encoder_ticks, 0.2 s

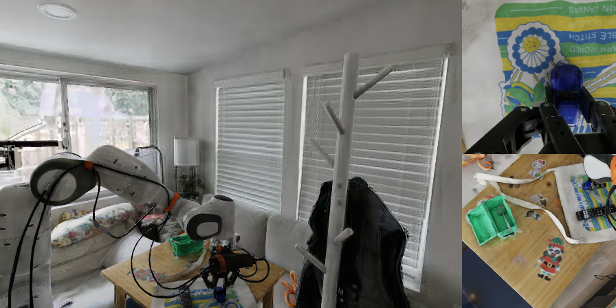R joints -6 2 -11 -127 1 128 -79, 505 -146 28, -2 1 -100, -88 47 3, 31. Camera -36 -735 621, 70 71 -13, 71 -70 2
1984,2072,1926,600,2060,3504,1154,31

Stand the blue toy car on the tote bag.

1984,2068,1925,584,2052,3533,1157,0
